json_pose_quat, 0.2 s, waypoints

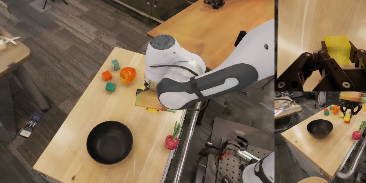R 485 -73 70, 1 -1 -100, 98 20 1, 39. Camera 371 396 817, 22 -56 -80, -93 -36 0
{"arm": {"position": [0.485, -0.073, 0.070], "rotation": [0.008, 0.633, 0.774, 0.000], "gripper": 0.039}}

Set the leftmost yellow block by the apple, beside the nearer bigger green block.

{"arm": {"position": [0.482, -0.071, 0.077], "rotation": [0.001, 0.633, 0.774, -0.003], "gripper": 0.000}}
